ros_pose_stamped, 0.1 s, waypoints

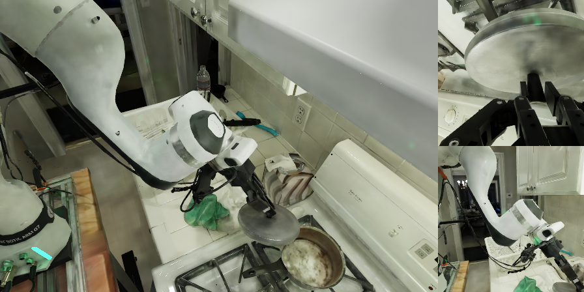R 560 -284 171, 38 -58 -72, 49 79 -37, 22. Camera 291 -523 712, 34 64 -69, 88 -47 0
pose: {position: {x: 0.5600, y: -0.2842, z: 0.1707}, orientation: {x: 0.195, y: 0.908, z: -0.260, w: 0.265}}
gripper: {position: 0.0218}

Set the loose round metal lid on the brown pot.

pose: {position: {x: 0.5962, y: -0.3445, z: 0.1678}, orientation: {x: 0.307, y: 0.877, z: -0.215, w: 0.299}}
gripper: {position: 0.0000}
